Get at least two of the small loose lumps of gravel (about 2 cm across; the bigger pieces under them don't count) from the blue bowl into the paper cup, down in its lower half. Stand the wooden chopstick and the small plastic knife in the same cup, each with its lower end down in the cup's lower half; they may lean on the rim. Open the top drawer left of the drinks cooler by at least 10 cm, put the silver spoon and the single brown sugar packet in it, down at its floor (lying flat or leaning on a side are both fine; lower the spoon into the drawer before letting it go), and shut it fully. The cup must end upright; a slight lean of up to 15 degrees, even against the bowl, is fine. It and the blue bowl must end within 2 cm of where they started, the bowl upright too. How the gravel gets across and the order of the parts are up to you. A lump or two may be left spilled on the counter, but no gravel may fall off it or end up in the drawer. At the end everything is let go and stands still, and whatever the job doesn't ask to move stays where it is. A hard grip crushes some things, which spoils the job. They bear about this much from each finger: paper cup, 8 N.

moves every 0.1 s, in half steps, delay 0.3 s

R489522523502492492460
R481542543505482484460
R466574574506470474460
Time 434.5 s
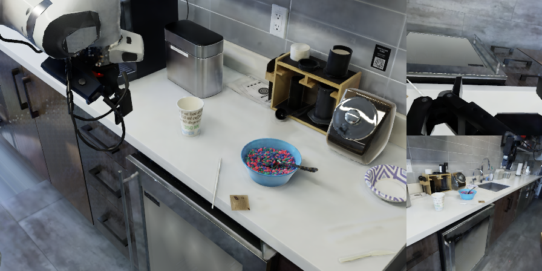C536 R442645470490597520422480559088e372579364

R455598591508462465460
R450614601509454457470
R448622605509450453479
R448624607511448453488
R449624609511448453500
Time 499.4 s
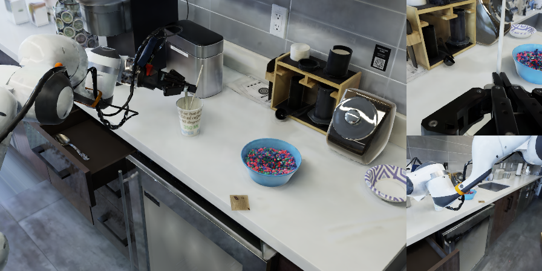C536 R493680560596525490490500400004e404622457

R500504494
R500502496
hold
hold
hold
hold
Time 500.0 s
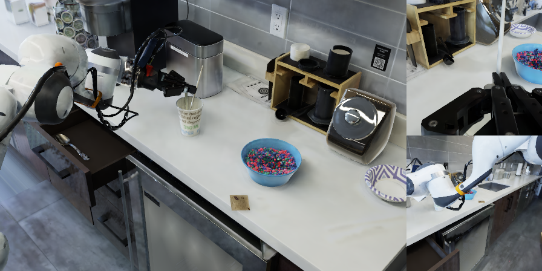C536 R493681560596525491490500400004e404622457

hold
hold
R498502500500500502518
R498502500500500502518
R498502500500500502517
R500502498500502502508
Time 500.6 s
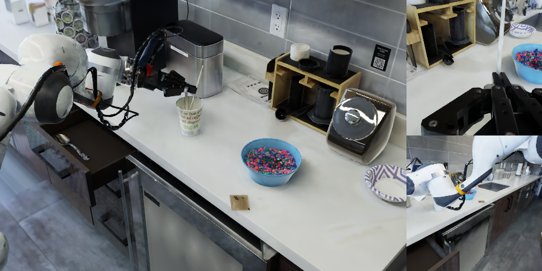C536 R494681560596526491490500400005e404622457

R500502498
hold
R476482501
R454466505
R444454475515510511500
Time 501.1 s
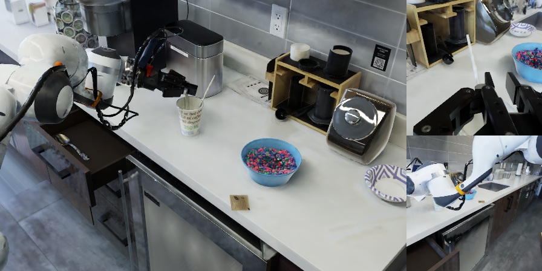C536 R494681560596526491490500400022e404621457

R440448442527520522500
R480470399542530534500
R520494371551536541500
R555518352557538547500
R573536347559540549500
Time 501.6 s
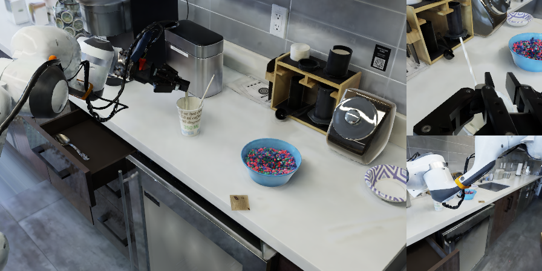C536 R486677558593535489485509402022e403615453

R573542345559542550540
R563542350557546549540
R555540354553550549540
R552538361549552549539
R552538365543556549531
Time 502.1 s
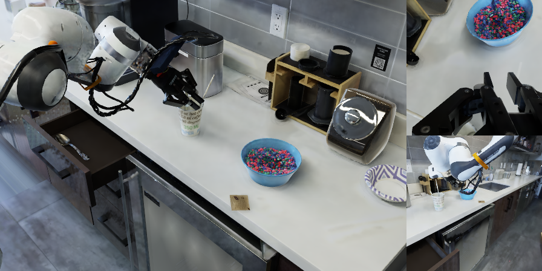C536 R498680533573567486453533418029e411599436

R556538368539558550522
R558538374533558550513
R561538378531558552500
R561552386529556550500
R561566390525556551500
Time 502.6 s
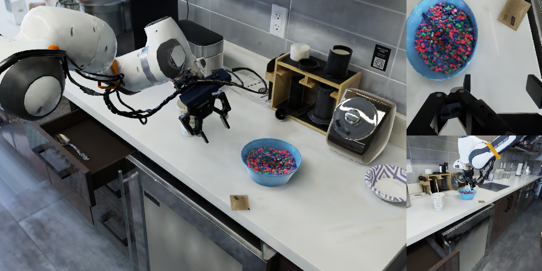C536 R510688505540591488416531455071e417591421

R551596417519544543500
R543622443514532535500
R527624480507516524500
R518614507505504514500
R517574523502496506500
